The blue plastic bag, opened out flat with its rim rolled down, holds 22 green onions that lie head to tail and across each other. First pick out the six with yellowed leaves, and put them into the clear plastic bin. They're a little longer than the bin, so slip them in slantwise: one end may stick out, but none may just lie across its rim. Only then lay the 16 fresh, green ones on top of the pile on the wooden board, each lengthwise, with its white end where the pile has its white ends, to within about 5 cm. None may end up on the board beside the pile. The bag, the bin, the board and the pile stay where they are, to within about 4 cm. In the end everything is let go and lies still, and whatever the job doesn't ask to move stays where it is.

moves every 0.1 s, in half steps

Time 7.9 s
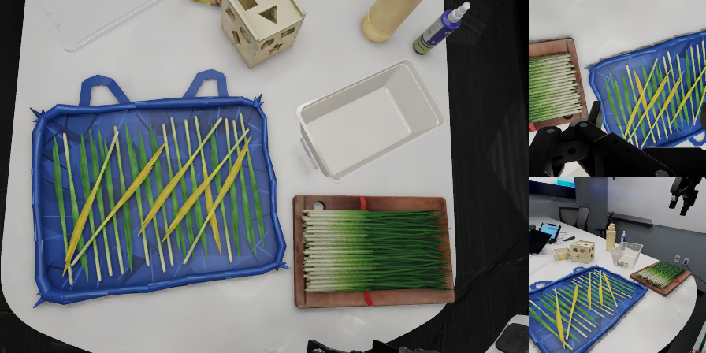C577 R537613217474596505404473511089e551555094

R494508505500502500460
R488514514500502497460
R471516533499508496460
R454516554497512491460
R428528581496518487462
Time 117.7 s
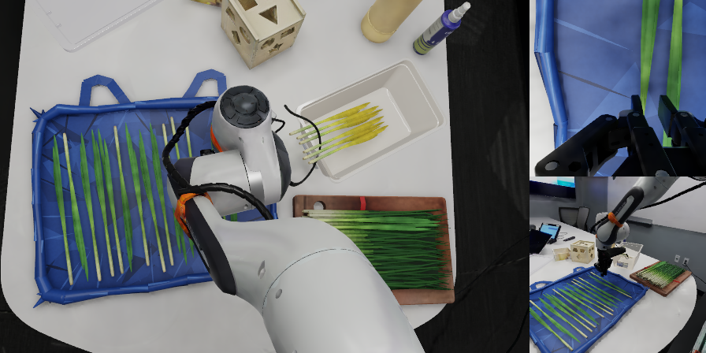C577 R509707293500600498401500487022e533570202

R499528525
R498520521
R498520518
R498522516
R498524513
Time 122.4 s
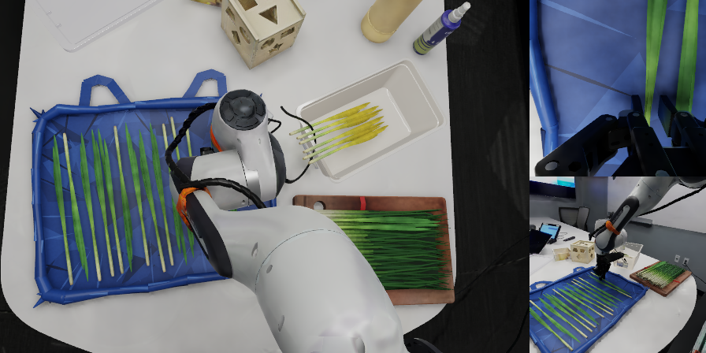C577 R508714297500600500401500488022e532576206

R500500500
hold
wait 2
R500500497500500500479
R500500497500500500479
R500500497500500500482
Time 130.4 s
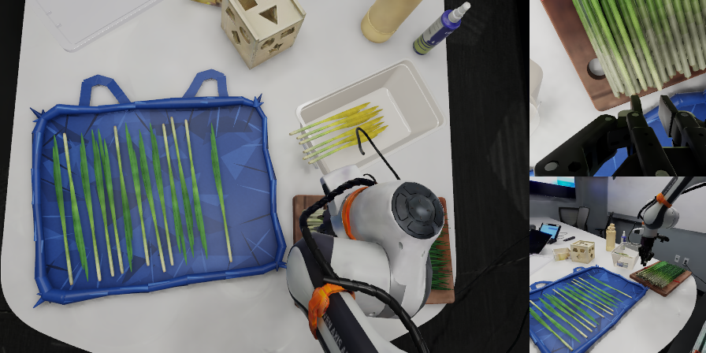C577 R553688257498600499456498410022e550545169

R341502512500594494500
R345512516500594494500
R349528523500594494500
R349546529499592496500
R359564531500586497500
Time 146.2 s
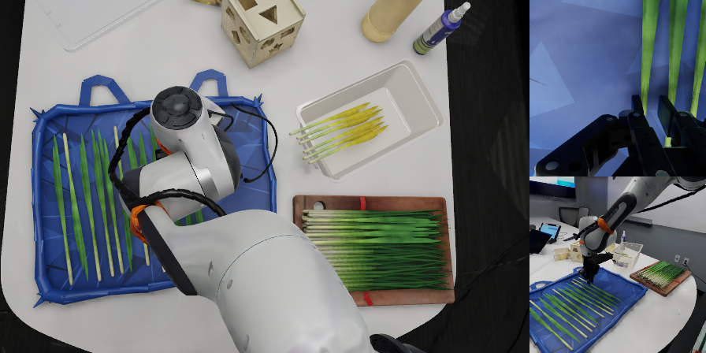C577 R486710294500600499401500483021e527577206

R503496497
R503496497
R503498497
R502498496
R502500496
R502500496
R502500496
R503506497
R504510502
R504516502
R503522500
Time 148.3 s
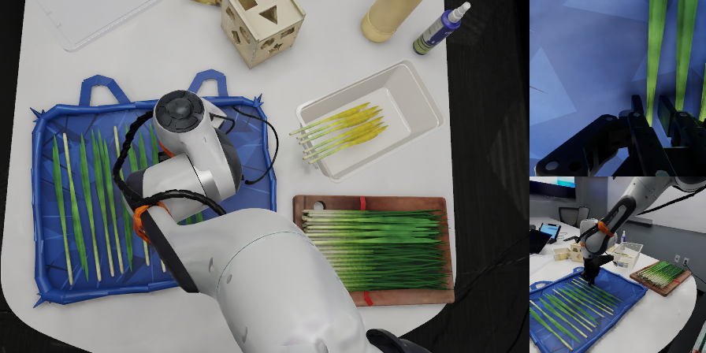C577 R487714293501600499401500483021e527578207

R497510506
R497506506
R498504504
R498504504
R500500500
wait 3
R500500500500500500480
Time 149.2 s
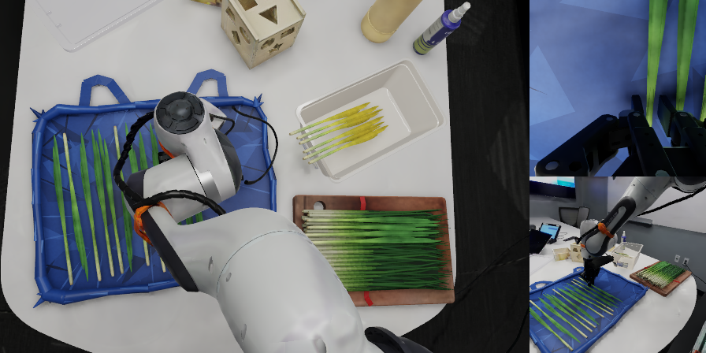C577 R486714294500600499401500483019e527579207

R500500500500500500480
R501500499500500500482
R501500499500500500493
R501500499500500500494
R501500499500500500494
R501488499
R501476499
R507444496500498500495
R513412493500496500495
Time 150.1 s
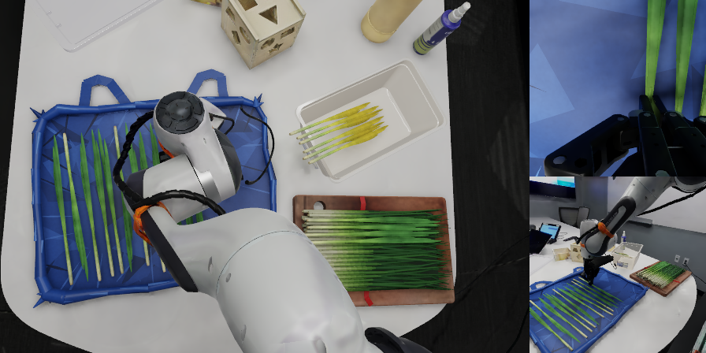C577 R486713295500600500401500483006e528578206

R545390475499482499495
R577380450496470498495
R620388418494452500495
R648398394493442498495
R662406378494434500495
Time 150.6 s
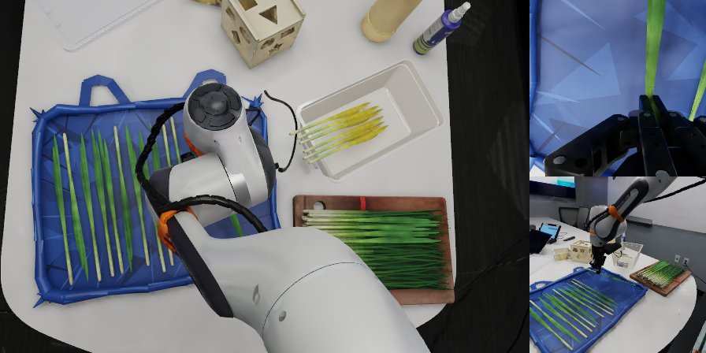C577 R502698291501600501408501461006e535565198

R663410372494432500495
R658414371497428503495
R653416373500428503495
R650420376501428504495
R648424378501428504495
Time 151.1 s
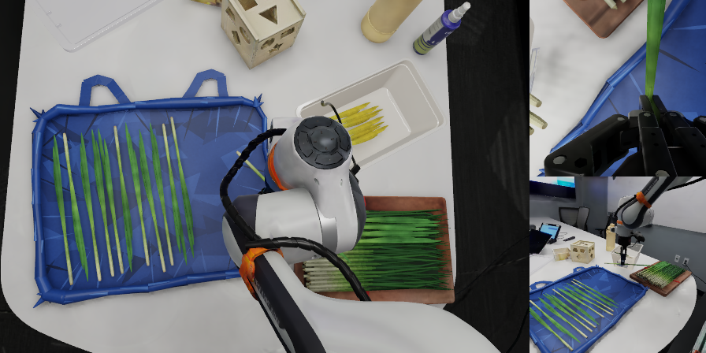C577 R534686274501600498433500426006e547551181

R648436380503428503495
R648446383503428503495
R648474386503428503495
R648500389503428503495
R633524400503434503495
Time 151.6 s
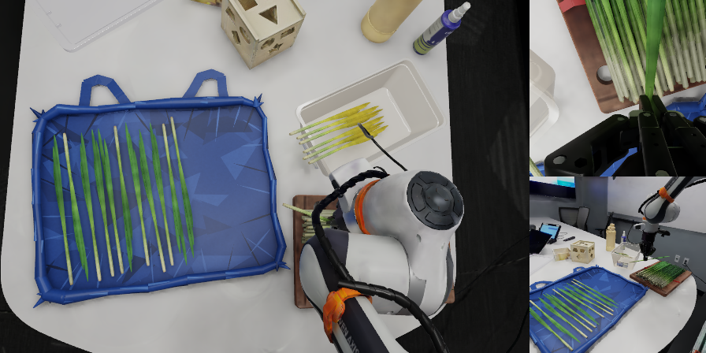C577 R564682256502600498472498404006e552544166

R622538411503438503495
R591548431504450504495
R568554447506460503495
R536564469506474503495
R516574482503484503495
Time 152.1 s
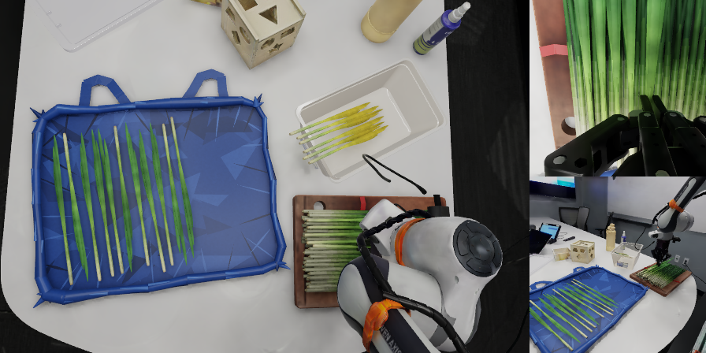C577 R581693245502600499499499400006e556545167

R502566493503490503495
R497556500503494503495
R498532504
R498512504
R498498507
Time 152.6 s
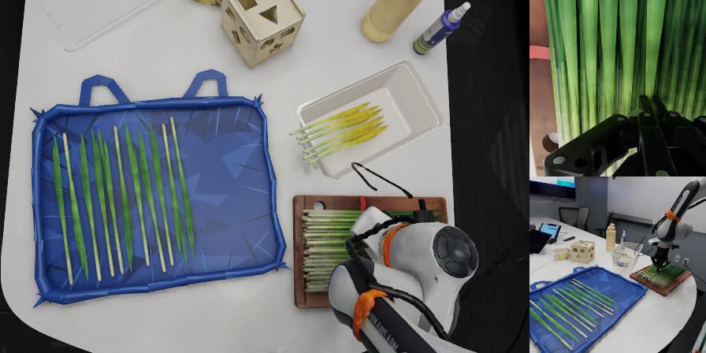C577 R582703243501600498502498400006e559548175

R500490508
R500488508
R500488508
R500490506
R498490504
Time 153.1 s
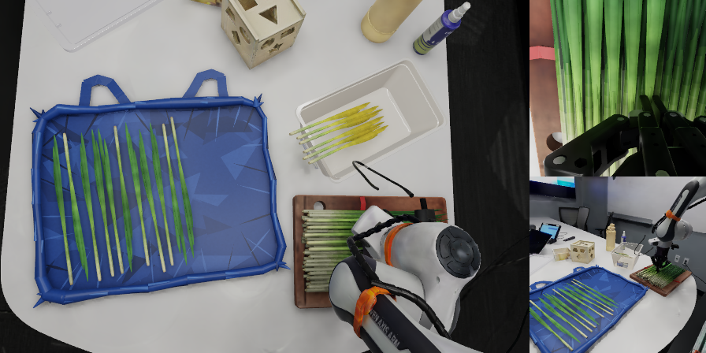C577 R582702244501600499502499400006e559548175

R497492500
R496494498
R496496498
R496498496
R497500494
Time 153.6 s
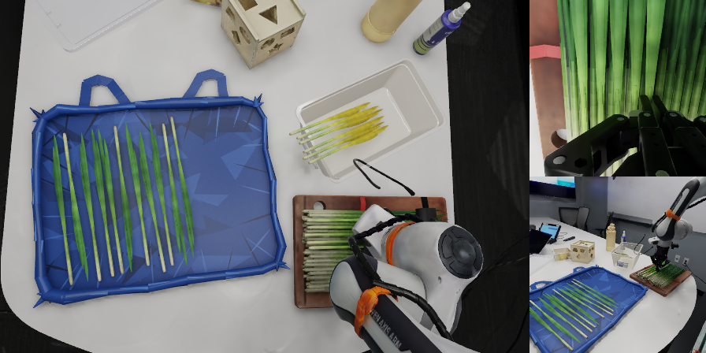C577 R582701245500600500502500400006e559548174

R499500493
R499500493
R499500493
R499500496
hold
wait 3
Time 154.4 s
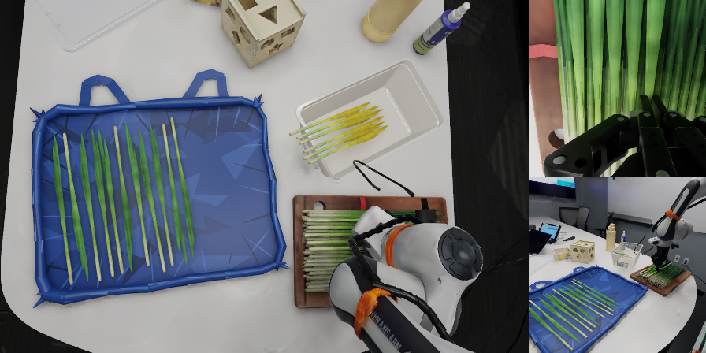C577 R582701244500600500502500400006e559548174

R499500499500502500514
R499500499500502500513
R499488499500502500513
R500476500
R493450504
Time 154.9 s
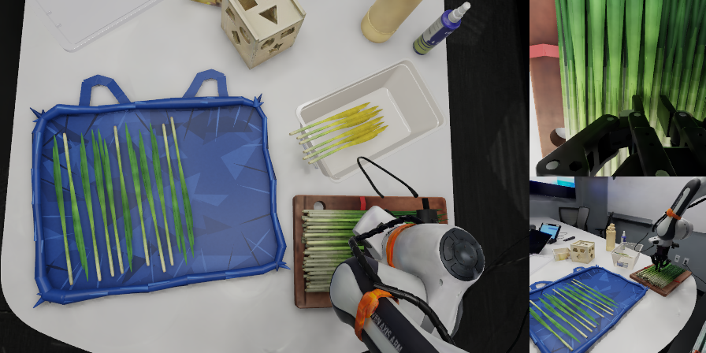C577 R582700245500600500502500400020e558547172

R486430505497506500500
R463426516497516500500
R440428529499524499500
R405434548499536499500
R378438562499546499500
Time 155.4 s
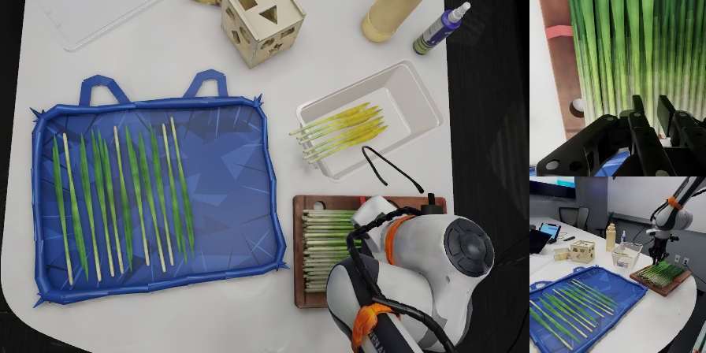C577 R572688248500600500490500400020e554544164

R357446576499554499500
R347454586499560499500
R344478588497564500500
R344502591497566500500
R345528595496566498500
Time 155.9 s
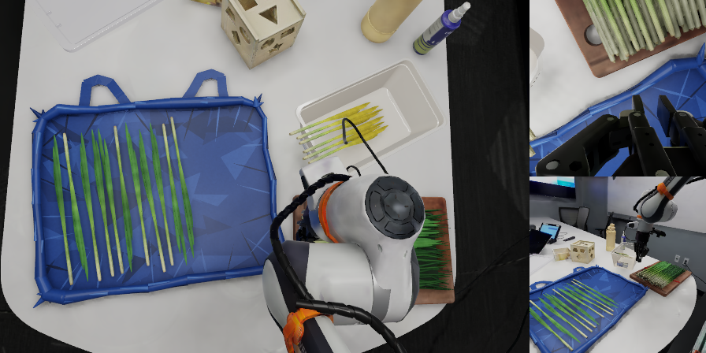C577 R543679261499600502455501411020e548544165

R345548598494566497500
R345560601493566498500
R344566605493566498500
R345570607494566497500
R345572607494566497500
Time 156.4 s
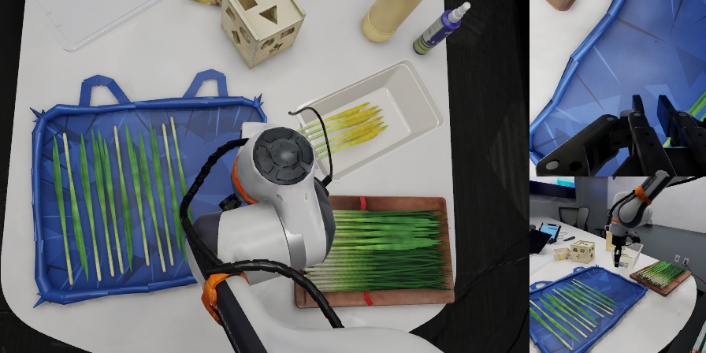C577 R513685275498600501424499436020e542551181

R346574608496566496500
R349576608496566496500
R362578604496560493500
R375582598496556493500
R408598580497542491500
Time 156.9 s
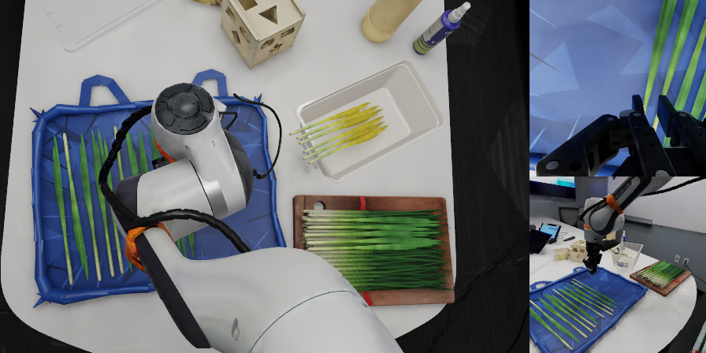C577 R484693289496600500406496467020e532565197

R440616565497532491500
R474614546497520491500
R496604534499512490500
R503576527500508492500
R505552523503504492500
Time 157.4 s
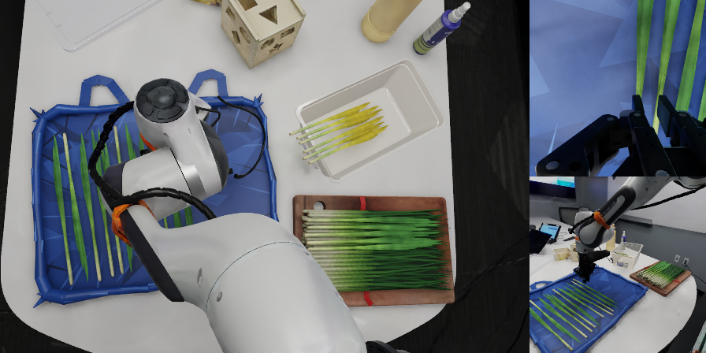C577 R478706293497600497403496477020e526576205

R504536521504504493500
R502528517504502493500
R504528516503502492500
R504530513503502492500
R502530511502502493500
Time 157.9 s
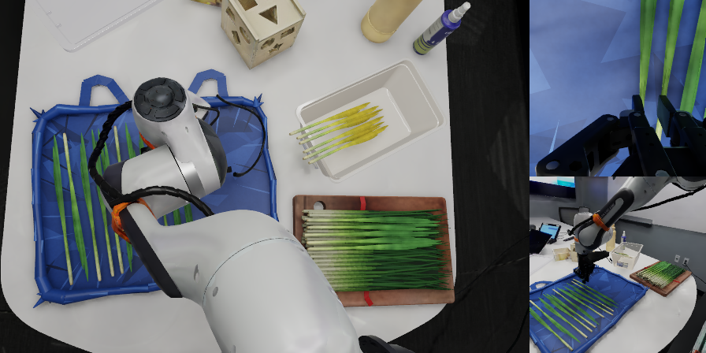C577 R479707295499600498402498478020e525578206

R501524507
R501514507
R503504506
R501496504
R501494501
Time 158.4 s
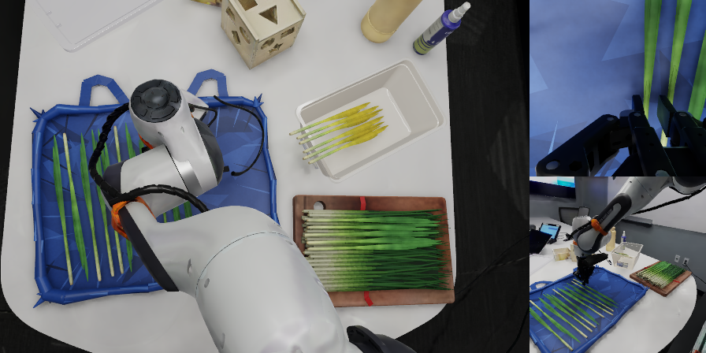C577 R479710296500600499402500478020e524580207

R500494497
R500496494
R502496493
R502496493
R502496493
R502496493
R502496493
R502496493
R502496493
R502498493
R502498493
R500498494
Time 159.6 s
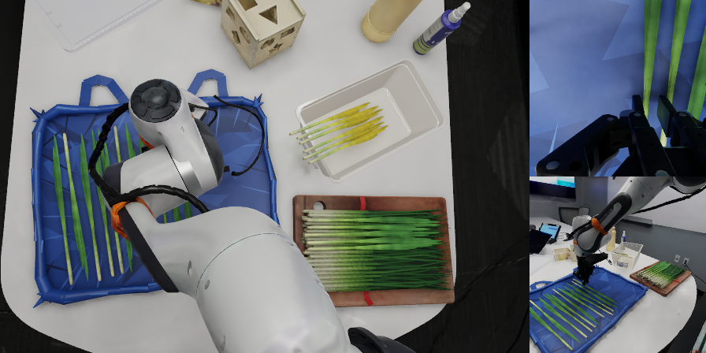C577 R479710296501600499402500478020e524580207

hold
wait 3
R498506504
R500512508
R500518508
R498524507
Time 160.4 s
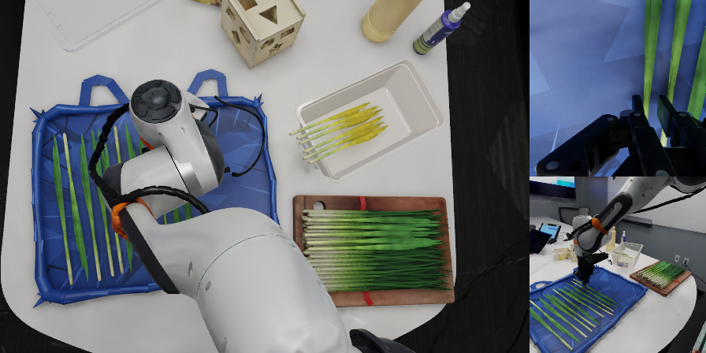C577 R479710295501600499402500478020e524579206

R498526507
R497528506
R497528508
R497528508
R495526510
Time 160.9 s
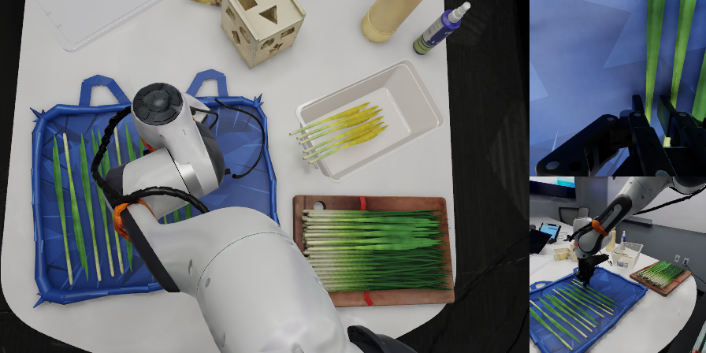C577 R479712294501600498402500479020e524580207

R495522510
R497518511
R497516511
R497514511
R497514511
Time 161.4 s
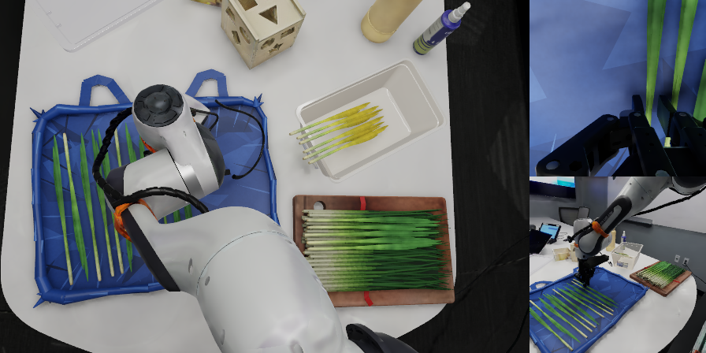C577 R479713294501600498402500479020e524581207

R497514511
R498510510
R497506508
R497502508
R497502508
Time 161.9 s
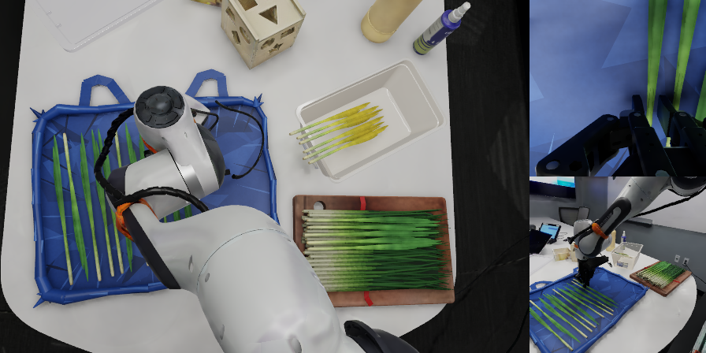C577 R479714295500600499402500479020e524582208

R497502506
hold
hold
hold
R502502496
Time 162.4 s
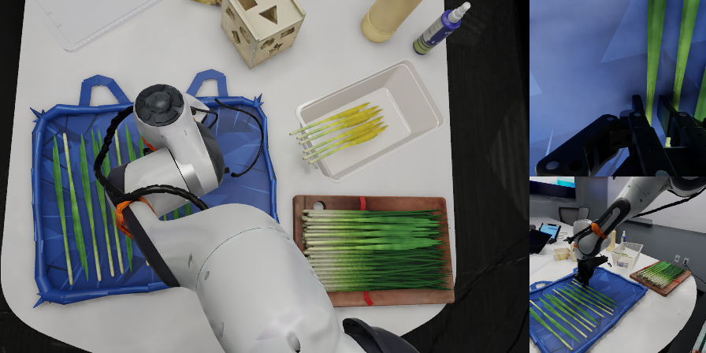C577 R479714296500600499402500479020e524582208

R502502496500498500481
R502502496500498500481
R502502496500498500484
R504502496499500499494
R504502496499500499495
R504502496499500499495
R504502496
R504502496
R504502496
R504502496
R504502496
R504502496
R504490496
R504478496
R510448493499498499495
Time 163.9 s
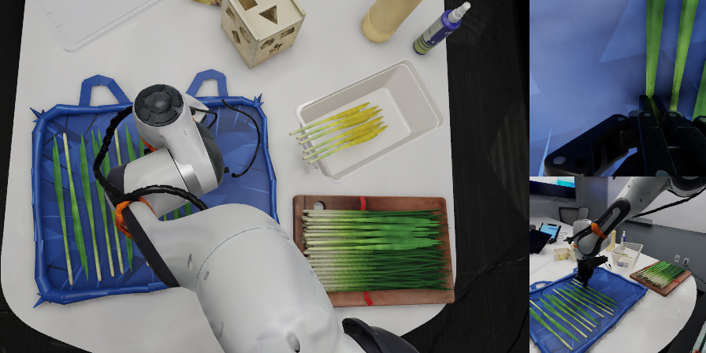C577 R478714296500600499402500478006e524582208

R516416491499496499495
R543396476500486500495
R571382461501474501495
R611390431501460501495
R642402406500450500495
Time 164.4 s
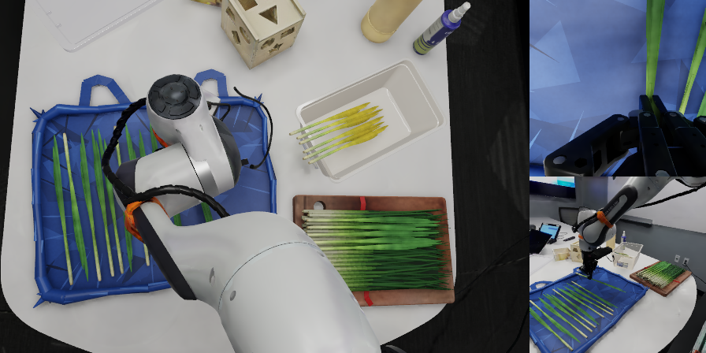C577 R488703294501600498406500465006e529573203

R659414389501442501495
R664422382503438503495
R662430381506436503495
R661436382507436504495
R657442383507436504495
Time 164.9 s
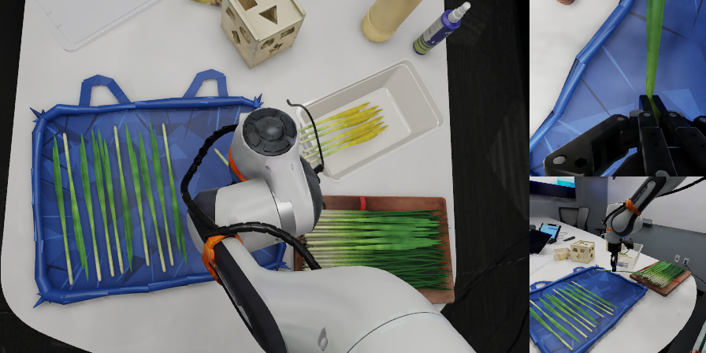C577 R520695277502600495427498431006e543556190

R654446386508436506495
R654452389508438506495
R652456393510438505495
R652462396510438505495
R652468399511436503495
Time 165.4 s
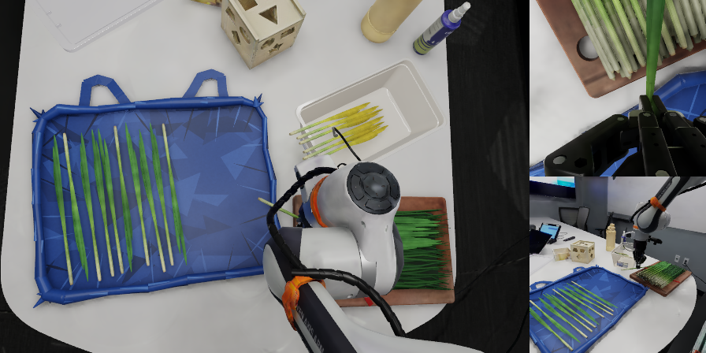C577 R551692258501600494461495408006e551547175

R652474405511438503495
R650478409511438503495
R627492422513448502495
R605506437513456502495
R565528461513470502495
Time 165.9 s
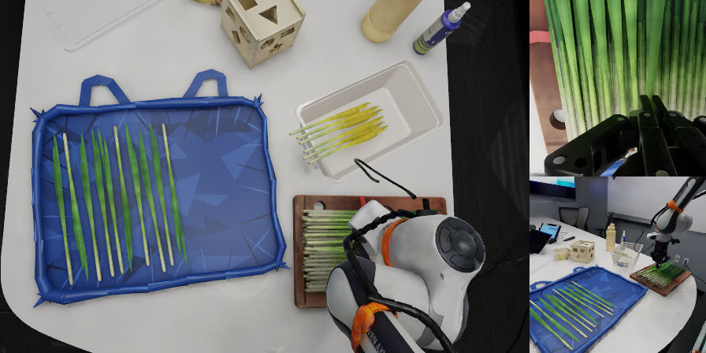C577 R577694241501600495496495400006e556545167

R535544481513482502495
R513544499511490500495
R505542509510496499495
R504524513508500500495
R504506516510500499495
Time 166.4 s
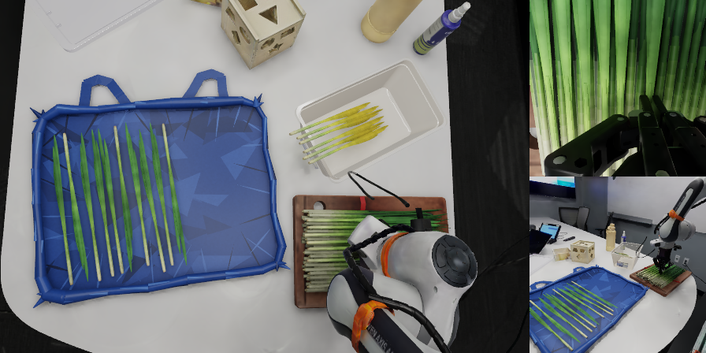C577 R580703238500600495502495400006e559547172

R506492519510502499495
R506484521510502499495
R506484519510502499495
R506484519510502499495
R505486514507502499495
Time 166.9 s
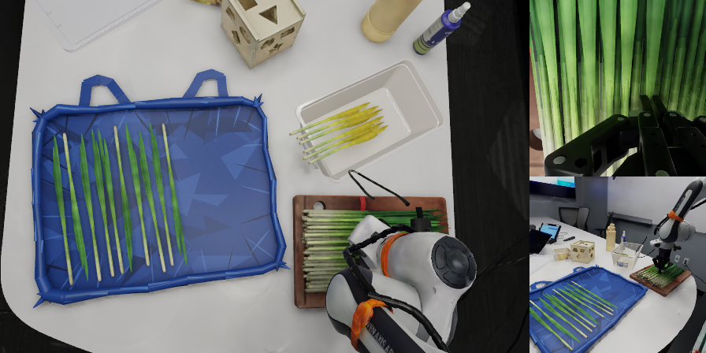C577 R580703239500600498502498400006e559547173

R503488509
R501488504
R501490501
R500494500
R499498496
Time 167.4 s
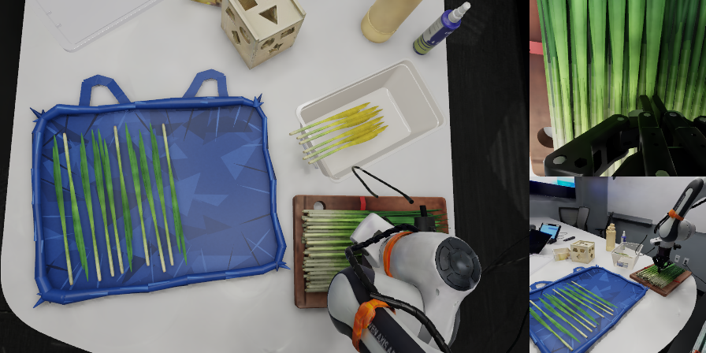C577 R581701241501600500502500400006e559547172

R499502493
R499502493
R499502493
R497502494
R497502494
R497500497
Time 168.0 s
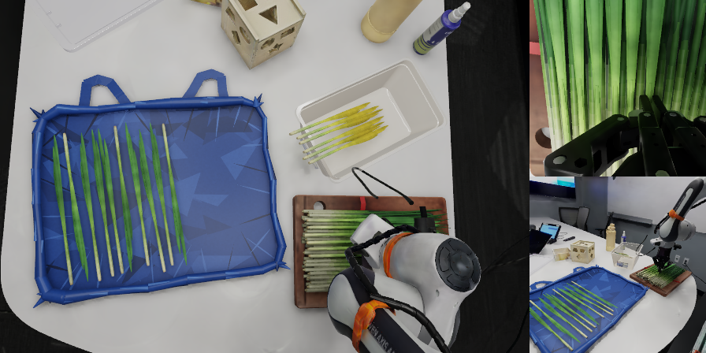C577 R581701240501600500501500400006e559547172

hold
hold
hold
R500500500500500500514
R500498500500500500513
R500488500500500500513
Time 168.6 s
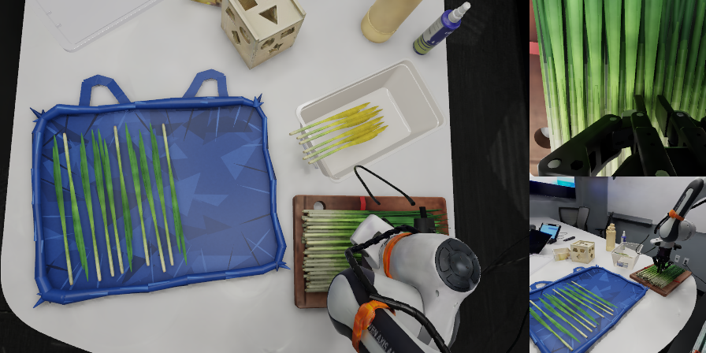C577 R581701240501600499501499400018e558546171

R500476500
R491452503500502500500
R484434507500504500500
R461438520500514500500
R440450529503524500500
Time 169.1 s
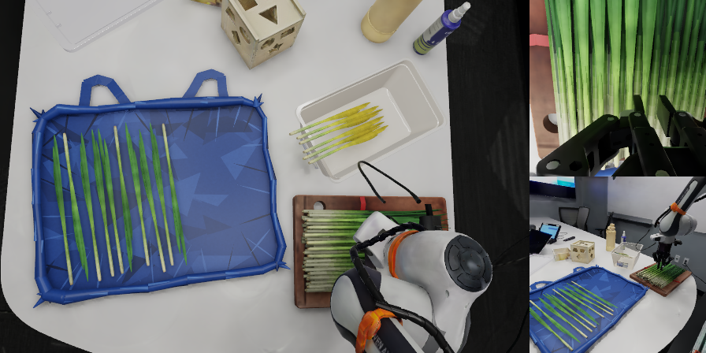C577 R578694241501600499500499400019e556544166

R402464548503538500500
R373476561500550500500
R349484573499558501500
R337486584499564501500
R333498591500568500500
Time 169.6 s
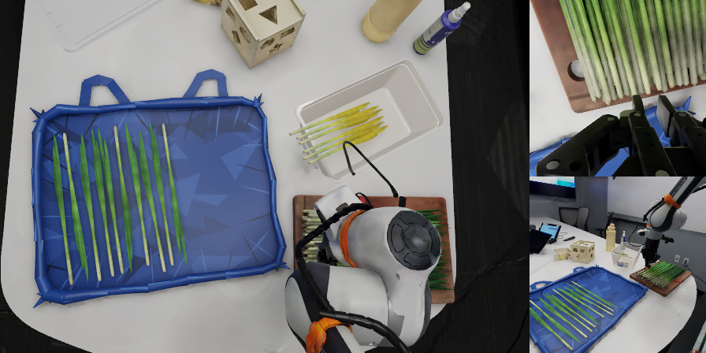C577 R554688251500600501471501404019e550544164

R334512595497570500500
R336526596497570500500
R338538599497570500500
R337544601497568500500
R335548602496568498500
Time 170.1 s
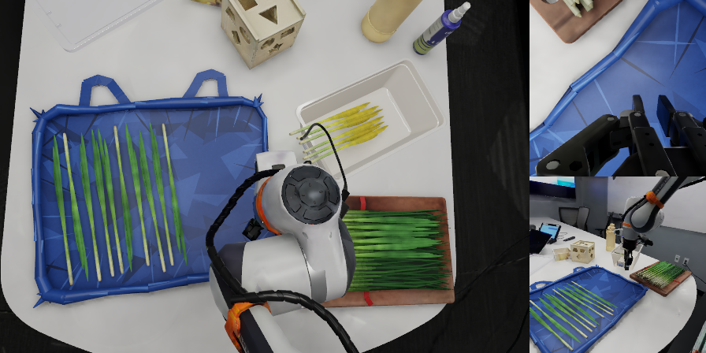C577 R522688264500600501435501424019e544548175

R334550604496568498500
R332552605496570498500
R335554605496570498500
R338558608497570497500
R354562601497564497500
